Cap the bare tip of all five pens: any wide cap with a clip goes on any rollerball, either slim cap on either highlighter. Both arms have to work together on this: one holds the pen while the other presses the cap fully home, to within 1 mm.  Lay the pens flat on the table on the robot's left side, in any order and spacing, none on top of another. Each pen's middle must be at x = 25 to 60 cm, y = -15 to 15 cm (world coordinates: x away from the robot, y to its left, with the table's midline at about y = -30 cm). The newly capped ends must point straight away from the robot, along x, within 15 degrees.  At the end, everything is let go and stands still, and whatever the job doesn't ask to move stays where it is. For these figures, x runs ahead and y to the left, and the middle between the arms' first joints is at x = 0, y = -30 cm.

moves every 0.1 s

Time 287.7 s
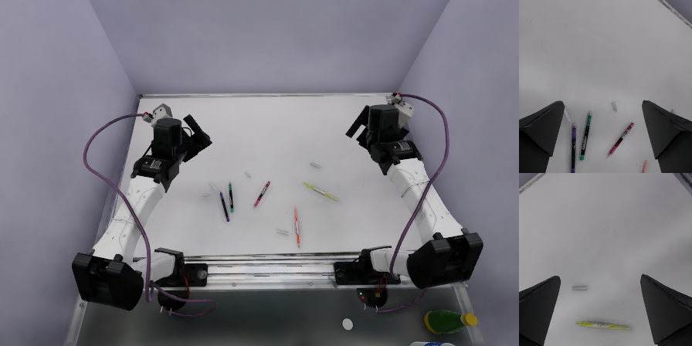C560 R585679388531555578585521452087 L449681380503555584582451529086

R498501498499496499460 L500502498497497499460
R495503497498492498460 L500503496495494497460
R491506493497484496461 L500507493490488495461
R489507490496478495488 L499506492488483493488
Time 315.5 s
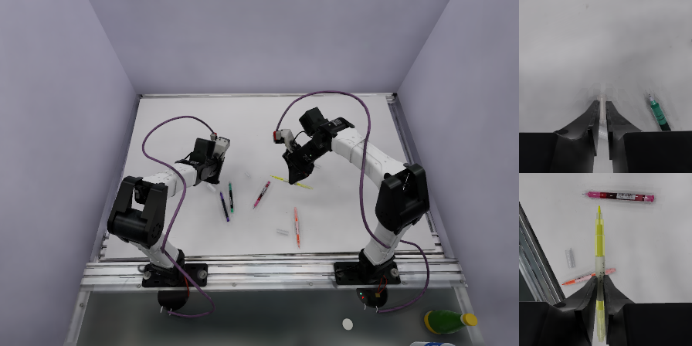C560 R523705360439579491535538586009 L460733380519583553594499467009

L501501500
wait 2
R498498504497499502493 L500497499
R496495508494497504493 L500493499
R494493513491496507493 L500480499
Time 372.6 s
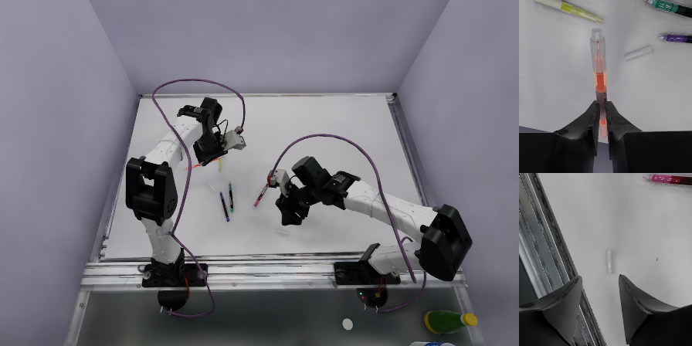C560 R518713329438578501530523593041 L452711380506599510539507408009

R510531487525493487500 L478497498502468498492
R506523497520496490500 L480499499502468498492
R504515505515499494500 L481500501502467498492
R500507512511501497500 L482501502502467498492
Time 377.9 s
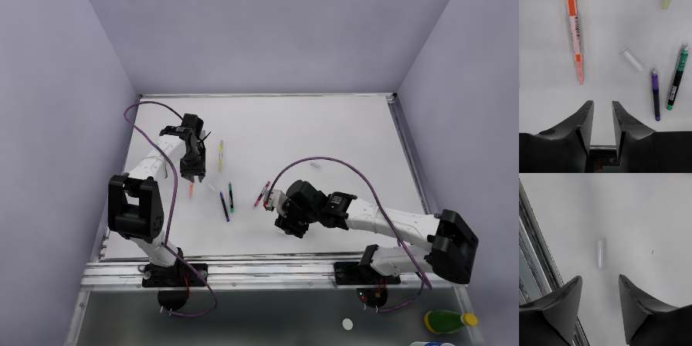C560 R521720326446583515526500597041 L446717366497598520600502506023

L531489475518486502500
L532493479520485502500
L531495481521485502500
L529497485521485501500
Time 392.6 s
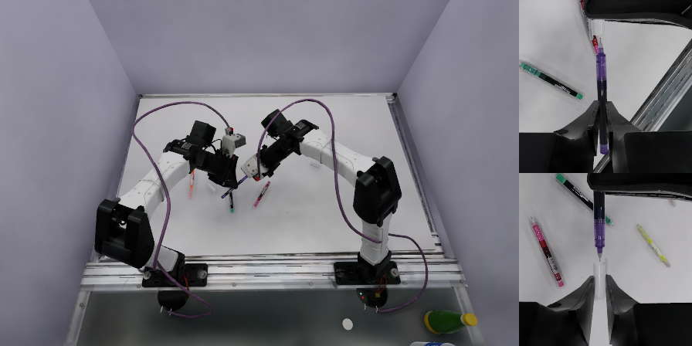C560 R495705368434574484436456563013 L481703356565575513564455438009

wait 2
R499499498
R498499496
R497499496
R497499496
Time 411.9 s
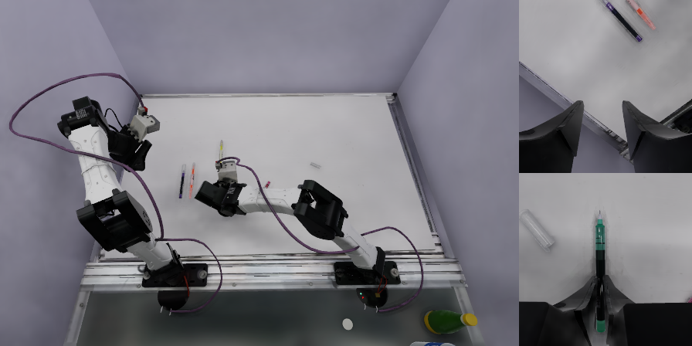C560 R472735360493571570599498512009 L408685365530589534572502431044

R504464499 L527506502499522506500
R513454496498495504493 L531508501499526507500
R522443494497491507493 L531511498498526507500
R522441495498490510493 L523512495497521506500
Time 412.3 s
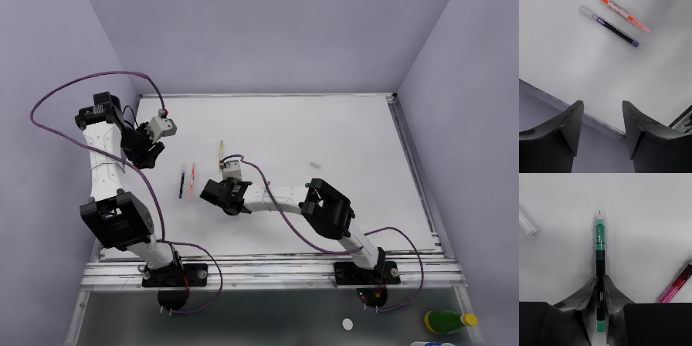C560 R479731358493575566599496516009 L417686368531591528554507416044

R518437498498488516493 L522514493496520506500
R514442497498486519493 L522514493497520506500
R516454494498485517493 L521514493497519506500
R519455493497483518493 L523516494497521506500
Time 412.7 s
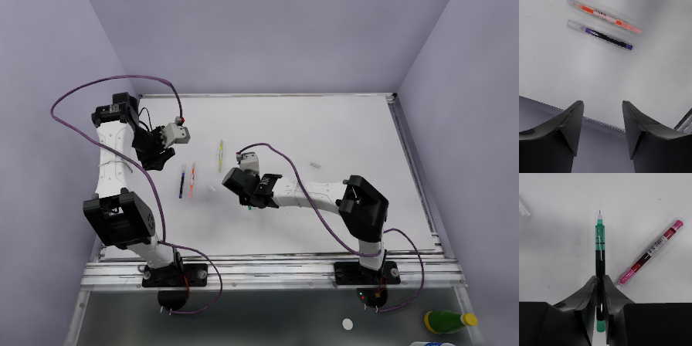C560 R489721356479577560596507525009 L423689368530593520537508408044

R517454493498481520493 L523516495498522507500
R513459493498483519493 L520515496498520506500
R515461492498481520493 L522518496498521507500
R516464491498479522493 L523519497498522507500
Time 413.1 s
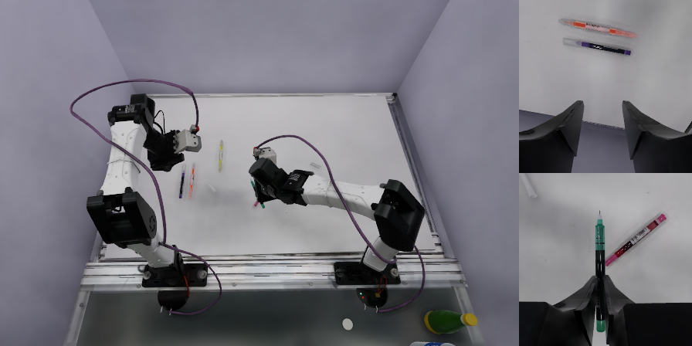C560 R499715354462577551591521536009 L430692368528595514518509402044

R513471490499482518493 L519519496498519506500
R516472490499481519493 L521521496498521507500
R515473489499478522493 L521524497497522507500
R511478489499480519493 L517522497497519507500
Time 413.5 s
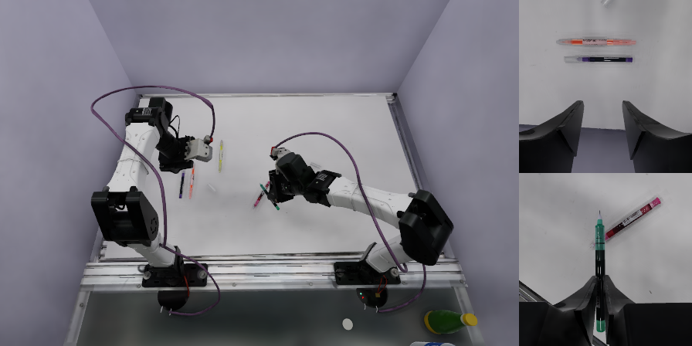C560 R509714351447575540582535545009 L436697369525596509499510400044

R511479492501483517493 L522526497497521507500
R502477492502483517493 L522529497497523508500
R497479491503485514493 L526534497497526509500
R496479496504489512493 L530537498497529509500
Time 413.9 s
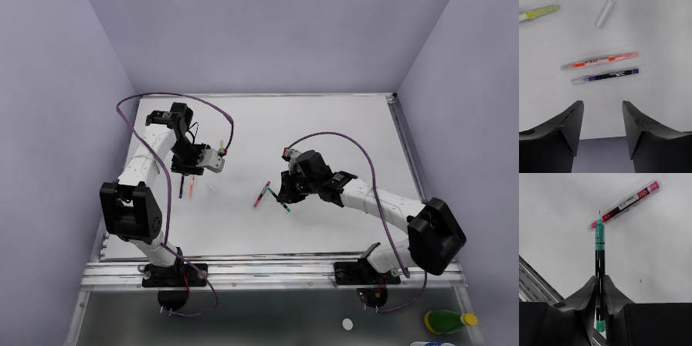C560 R515714349437571531574544551009 L444703370520598503477507403044

R490477499506492510493 L526537498497527509500
R489478499506494508493 L522534498498525509500
R490479500506496507493 L518529498498521508500
R491479501506496507493 L514526497498518507500
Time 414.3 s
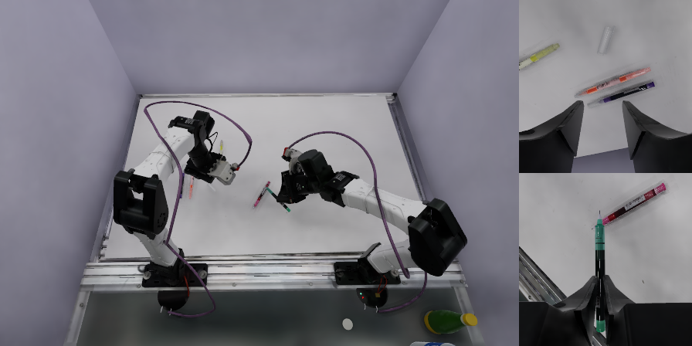C560 R514712349434569529571546554009 L452712371513599498455504411044

R492481502505497506493 L510522496498515506500
R494486502504498505493 L507520494498513505500
R496493501502499502493 L506517492497511504500
R497497501 L505516492497510504500
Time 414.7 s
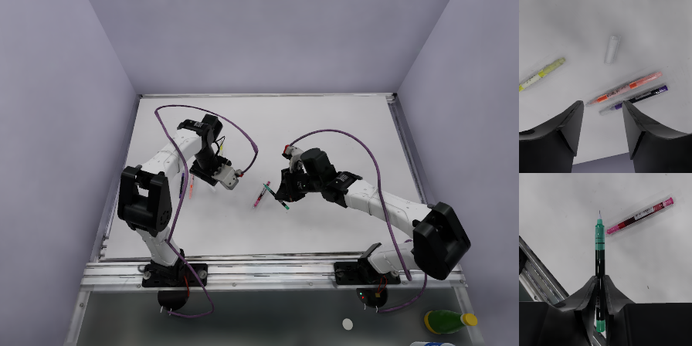C560 R513709349430564530567547557009 L455716372510599498446504416044

R499498502 L505516491497509504500
R499499501 L504515490496508504500
R499499501 L503514489496507504500
L503514490496507504500
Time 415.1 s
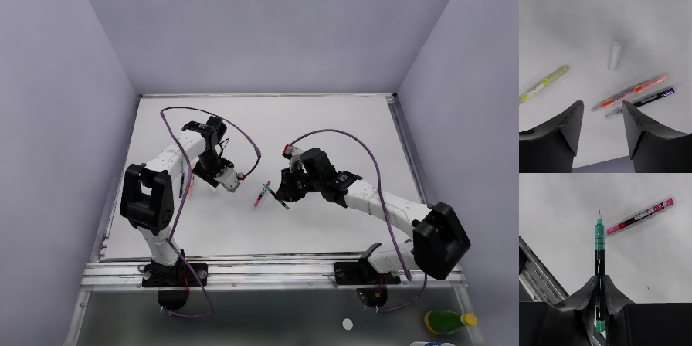C560 R513708349430564530567547557009 L457718372508600498442503419044

R499499501 L501512490496506503500
R499499502 L500511489496505503500
R500499501 L499509489496504503500
L498508488496503503500
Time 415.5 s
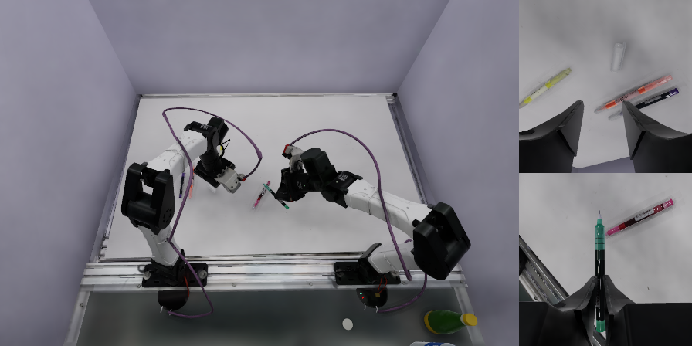C560 R512708349430564531567547557009 L458719373508600498440503420044

L498508488496503503500
L499508488496503503500
L499507489496503502500
L499504493497502501500
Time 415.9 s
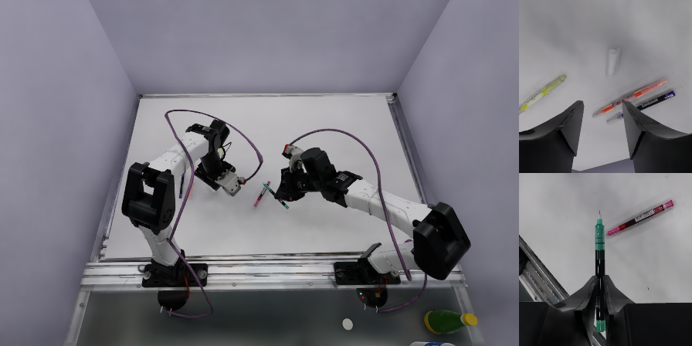C560 R512708349429564531567547557009 L458720371506600496438500421044

L498502496
L499501498
L499500498
L499500498
L499500498
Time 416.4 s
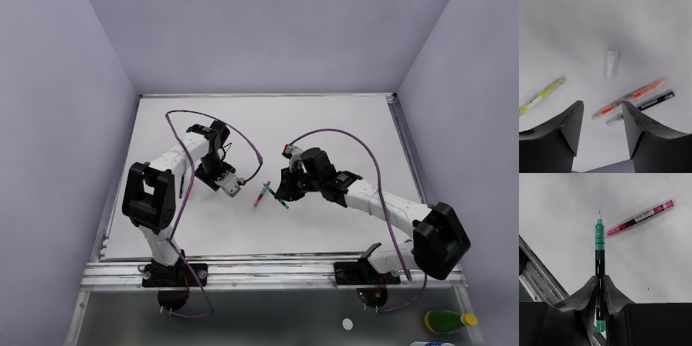C560 R512708349429564531567547557009 L458721370506600495437499422044

hold
hold
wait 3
L500507499
L499514499
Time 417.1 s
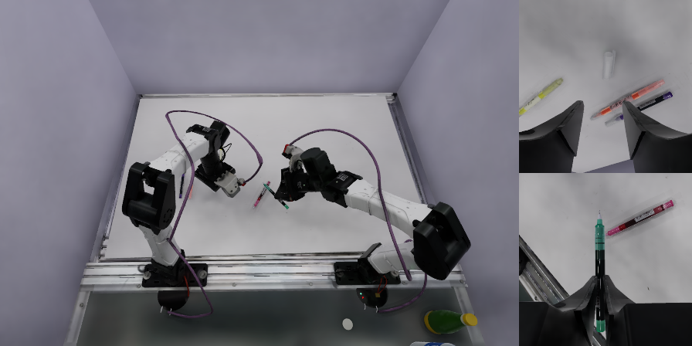C560 R512708349429564531567547557009 L457722369505600493437498422044

L498524498
L500527501
L501526504503500499500
L503520507504500499500
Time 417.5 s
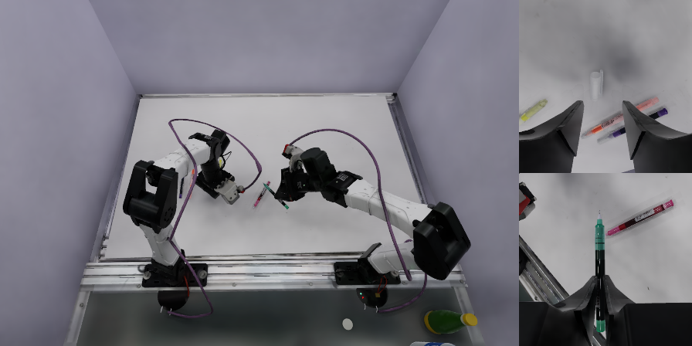C560 R512708349429564531567547557009 L456729366504599490437495422044

L503515509505500499500
L503512509505500499500
L502511508504499499500
L501511507504499499500
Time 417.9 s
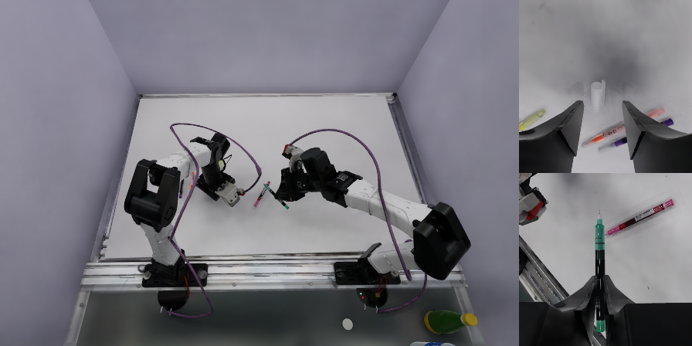C560 R512708349430564530567547557009 L456733367505600492437496422044

L501510507503499499500
L502510507503499499500
L502507507503500499500
L502506506503500499500
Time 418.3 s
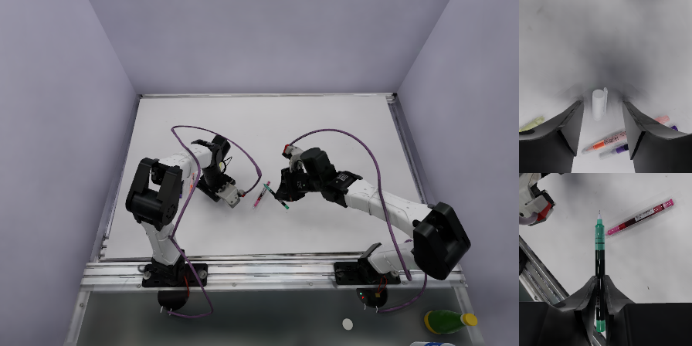C560 R512708349430564530567547557009 L456736367505600492437497422044

L501504505
L501503506
L501502506
L501502505
L501502505
L501502504
L501502504
L501501504
L501501504
L500501504
L499502504
L497502504500500500500
L496502503
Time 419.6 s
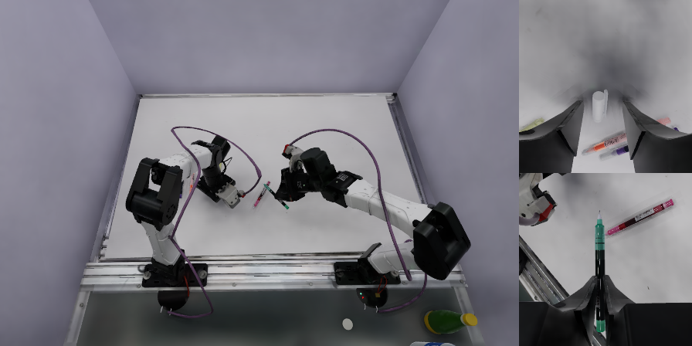C560 R512708349430564530567547557009 L456736367505600493437497422044

L496502503500499500460
L496502503500499500460
L496501502500499500468
L497501498498499501487
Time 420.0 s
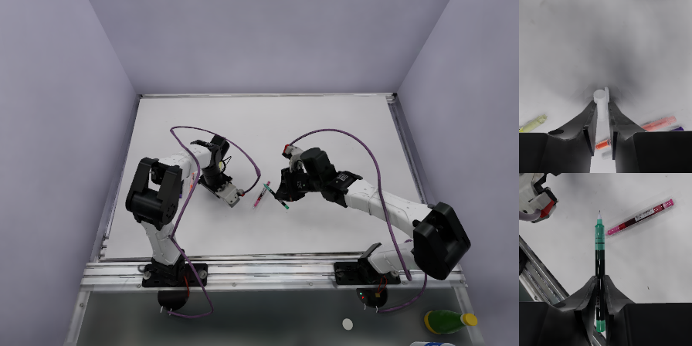C560 R512708349430564530567547557009 L456737369505600495437499422014

L497501498498499501487
L497501498498499501487
L497501498
L497501498
L498501498
L498501498
L498501498
L498501498
L498501498
L498501498
R502498509497500502493 L498496498
R504495518495500504493 L498491498
R506497527493500505493 L500477499499500500490
R508499529491500507493 L503463500500500499490
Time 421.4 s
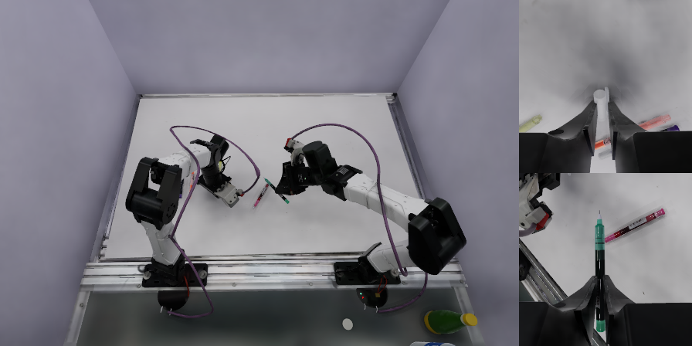C560 R513707354429564530568549554009 L455736368505600493438497422014

R505502517493498505493 L515453504505501495490
R502501504495496504493 L526448507509502492490
R499498497498495503493 L533448505511503489490
R499497497499496503493 L542450506512504487490
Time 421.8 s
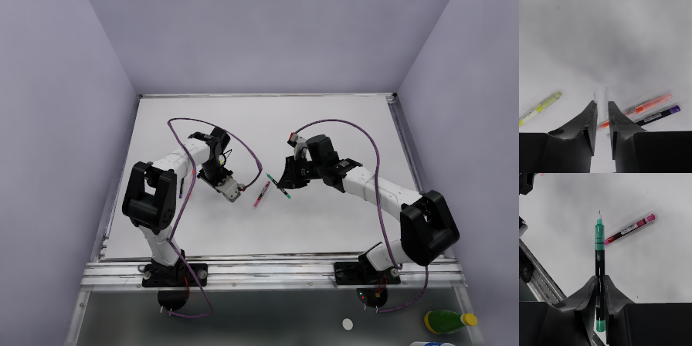C560 R515708359428563528567554550009 L458727370507600496436501423014

R499498498499497502493 L547453507513504485490
R499498498499497502493 L549455507513503484490
R499499499 L539463506511501486490
L542464509513501484490
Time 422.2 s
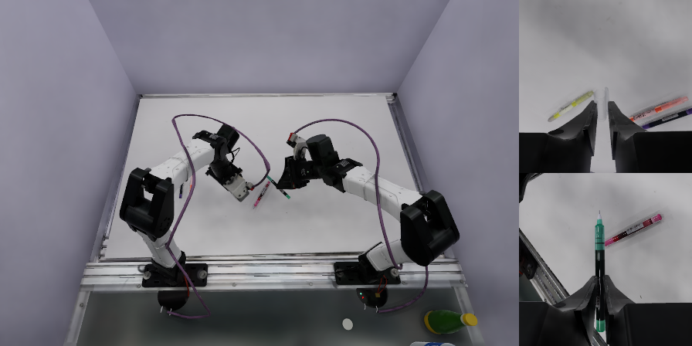C560 R514707358425562525564556552009 L469719370515599503432513427014

L547464512515502482490
R502501501 L552464514516503481490
L555467514517503480490
L552471513516502480490
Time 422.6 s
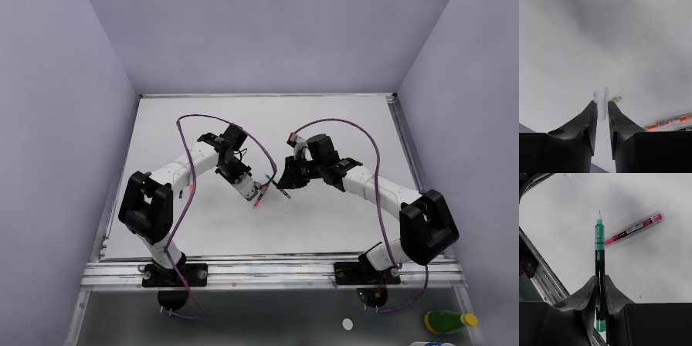C560 R514707358425562525564557552009 L480715372526596512432527432014

L547475512515502481490
L541478509513502483490
L535478508511501484490
L531478507510501485490
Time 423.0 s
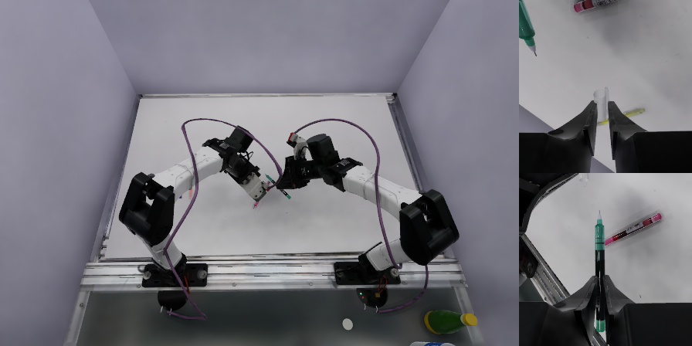C560 R514707358425562525564557552009 L488715374534592519433538436014

L528478506509501486490
L526479504509501487490
L526479504508501488490
L526479503508501488490
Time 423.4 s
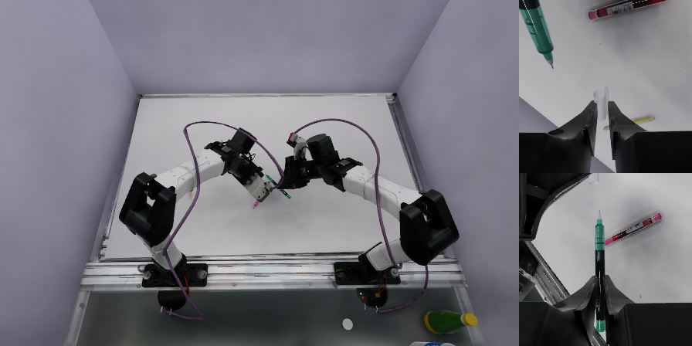C560 R514707358425562525564557552009 L492715375538590522434543438014

L525478503508501488490
L522479502507501489490
L519479502506501490490
L517478502505501490490
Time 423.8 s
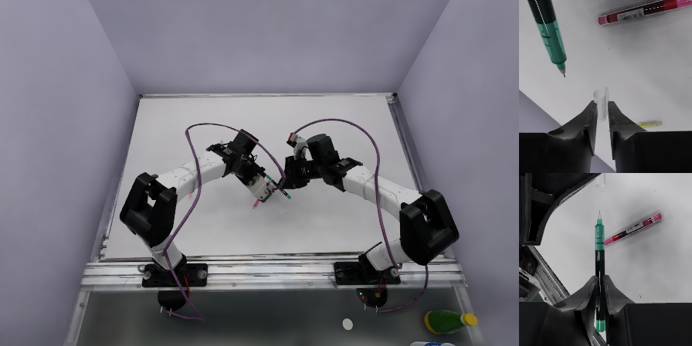C560 R514707358425562525564557552009 L494715376540588524434546440013

L515478501505500491490
L515479500504500491490
L514479500504500492490
L513481500504501492490
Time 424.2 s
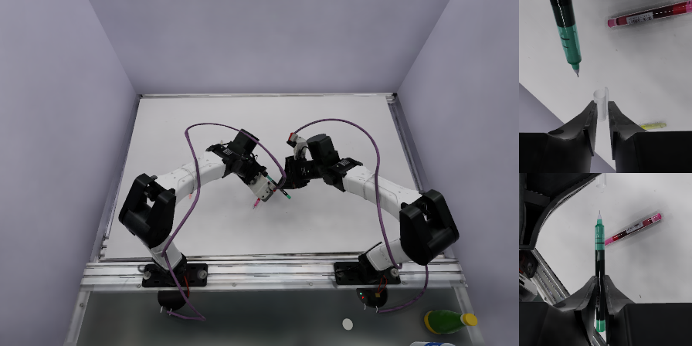C560 R514707358425562525564557552009 L496713376544586525436550441013

L509486500503501494490
L505492501502500497490
hold
L499503499
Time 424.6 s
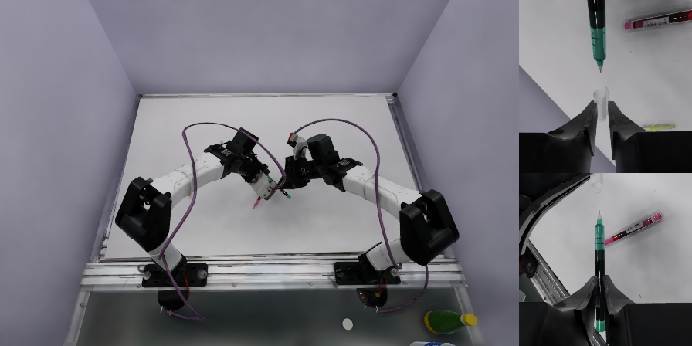C560 R514707358425562525564557552009 L498709376548583528439554443014

L498503500
L498504500
L498503500
L498503500
L498503500
L498503500
L498503500
L499502501
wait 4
L502501498499500500490
L505501495
L507501493
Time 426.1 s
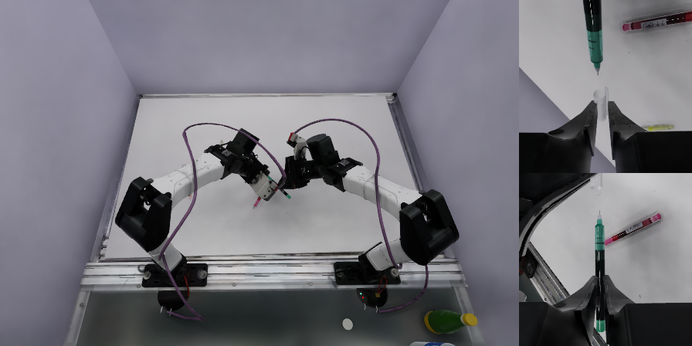C560 R514707358425562525564556552009 L498710376548584527438554443013

L506501494
L505501494499500499490
L504501494
L505501492
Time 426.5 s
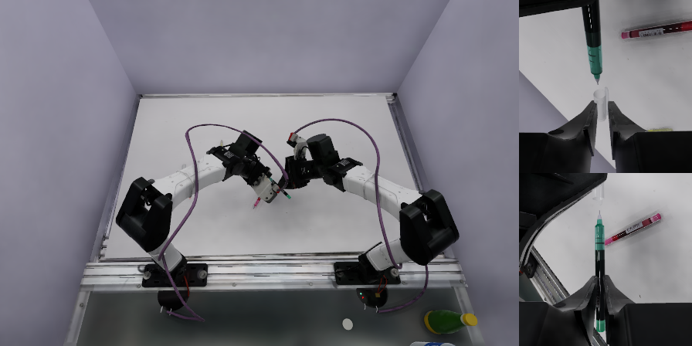C560 R514707358425562525564556552009 L500710374548584526438553443013

L506500493
L504498496
L502496499
L501496500
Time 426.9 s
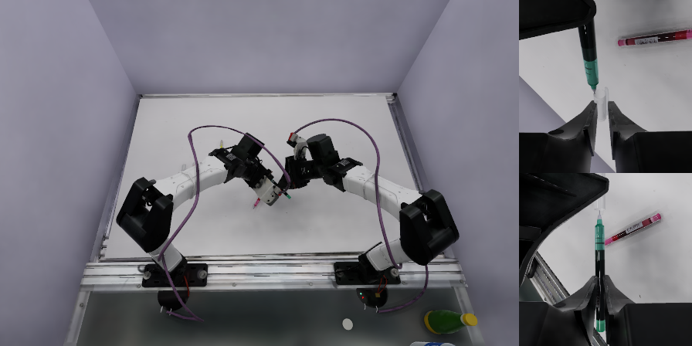C560 R514707358425562525564556552009 L501711372548584525437552443013

L501496500
L501496500
L501496500
L501495501
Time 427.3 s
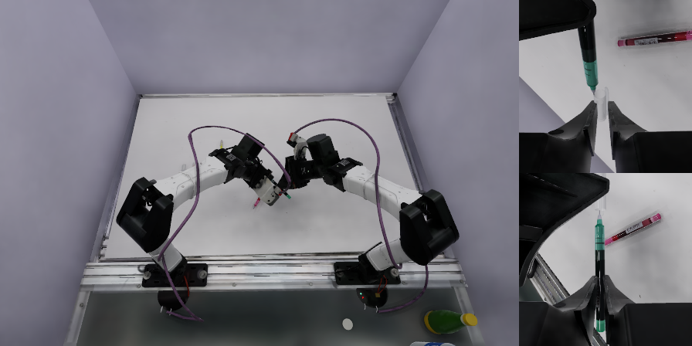C560 R514707358425562525564556552009 L501711372548584525438553442013

L501495501
L501495500
L500496500
L500497500
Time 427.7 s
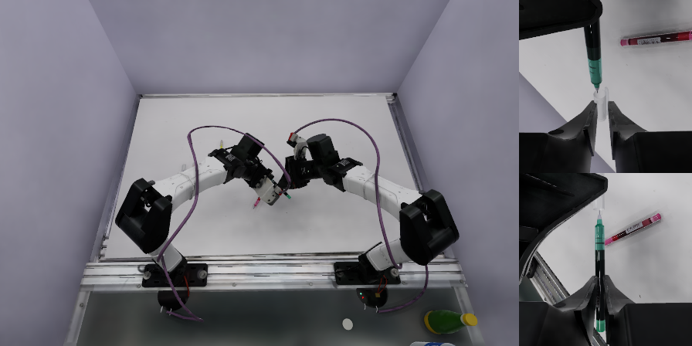C560 R514707358425562525564556552009 L501710372548583526438554442013

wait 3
L501501499
L503502498
L504501497
L505501496
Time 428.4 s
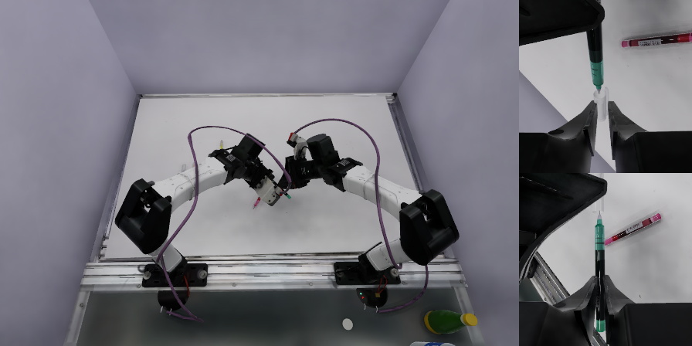C560 R514707358425562525564556552009 L502710372549583526438554443013

L505501494
L505501494
L506501493
L506500493
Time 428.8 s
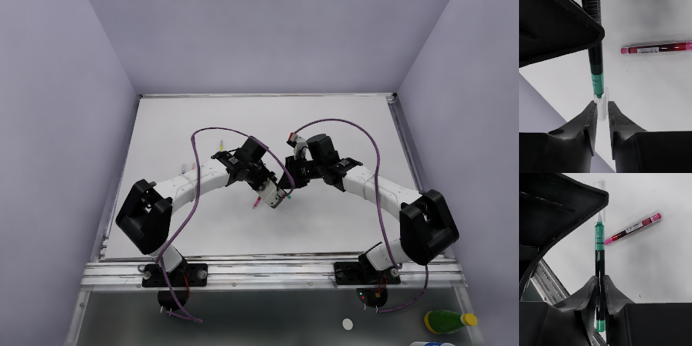C560 R514707358425562525564556552009 L504710370548584526438554443013

R498497505503501501493 L509500488498501499490
R496493510506501502493 L512500484496503497490
R494487517509502503493 L517500478494506496490
R492483522512503505493 L521500473492509494490
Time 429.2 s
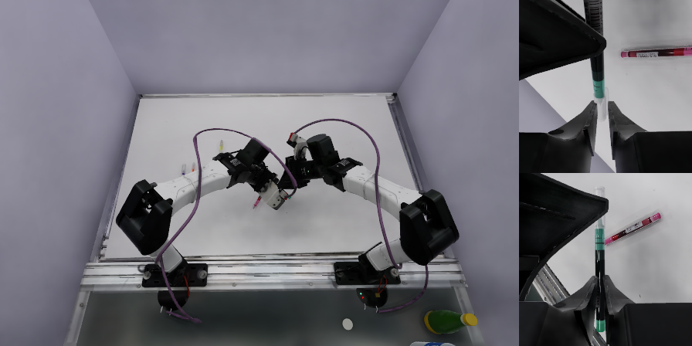C560 R514707358426562525564556552009 L505710369548584526438554442013

R491480525514503506493 L524500469491511493490
R490476529516503506493 L526500466490513492490
R489473531518504507493 L527500464489513491490
R488471534519504508493 L528500462488514491490
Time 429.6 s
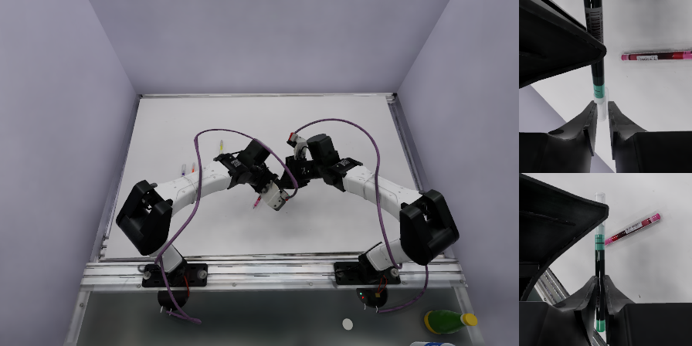C560 R514707358426562525564556552009 L506710368549583526439554442013

R487469536520504508493 L529500460487515490490
R487467538521505509493 L531499458486516490490
R486465540522505509493 L532499455485517489490
R486463542524505510493 L534499453485518489490
R485461543524506510493 L535499452484518488490
R485461543524506510493 L535499452484518488490
R485461543524506510493 L534499452484518488490
R485461543524505510493 L534499452484518488490
R485461543524505510493 L535499452484518488490
R485461543524505510493 L534499452484518488490
R485461543524506510493 L534499452484518488490
R485462543524506510493 L535499452484518488490
R485461543524506510493 L534499452484518488490
R485461543524505510493 L534499452484518488490
R485461543524505510493 L535499452484518488490
R487467536521505508493 L529499459487516490490
R489473530517504507493 L524499466489513492490
R493482519511502505493 L514500478493508495490
R496492508505501502493 L505500490497504499490
R497494506504500502493 L504500492497503499490
R498497503502500501493 L502501495498502500514
R499500499500499500493 L499501499500500501514
L498501500500501501513
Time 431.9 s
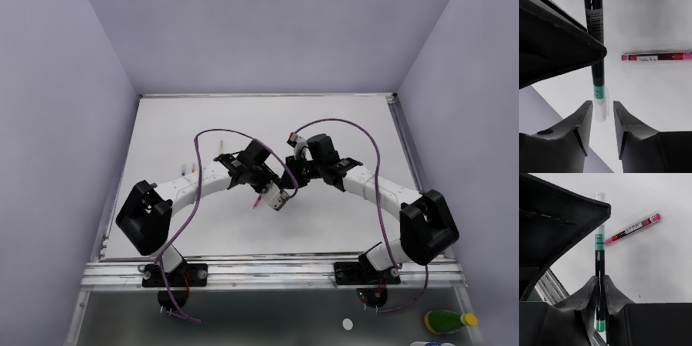C560 R514707358426562525564556552009 L506710368549583526439554442026

L498501501
R503500495 L490501508
R506500491 L483501516499500501500
R509500487 L471494517497495500540
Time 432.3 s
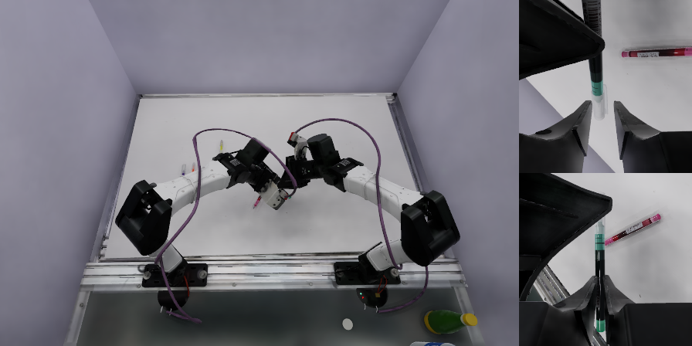C560 R514707358425562525564556552009 L505710369548583527439554442026

R512502484 L462488514494491498540
R512508484 L471486506494494498530
R510513487497500498493 L472479498493492496500
R507514491497499498493 L472476494491489495500
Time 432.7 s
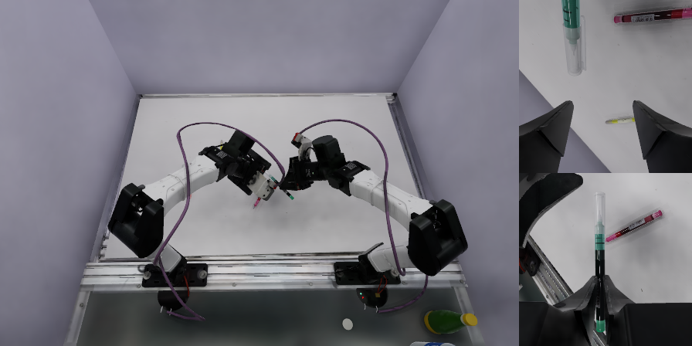C560 R516704356425560527564556553009 L493707373545584529446552434066

R505513492497499498493 L472477493491488495500
R501510494498502496493 L466475494490484494500
R497507495499505495493 L464476492489483494500
R495506496499506494493 L469481492489485495500
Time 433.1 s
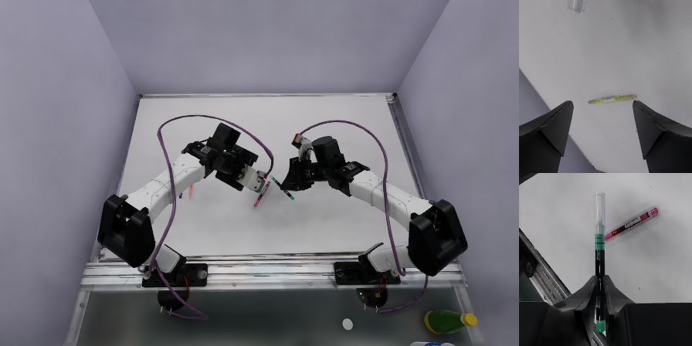C560 R517705356426561529566555552009 L483702372544584531458550424066

R485502499501510492493 L467481492488484495500
R476498502503515491493 L465482491487483494500
R475495506504515491493 L469485491488485494500
R469498511504519491493 L467484490488484494500
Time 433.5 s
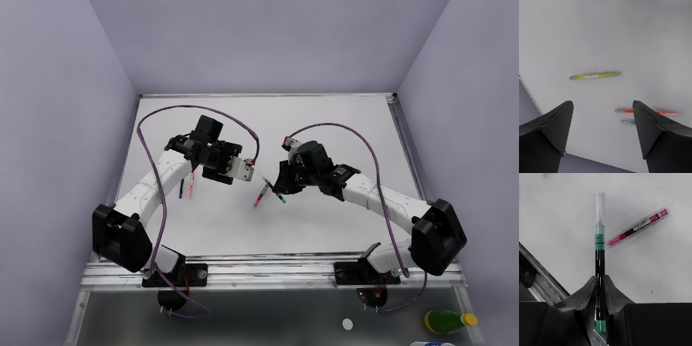C560 R510703354433565536573548549009 L471696372540586532476544413066

R467506515503522489493 L468484488488484494500
R469512514503521489493 L471486489489486494500
R465513511503520489493 L471487490489486494500
R467514513504521490493 L473488489489486493500
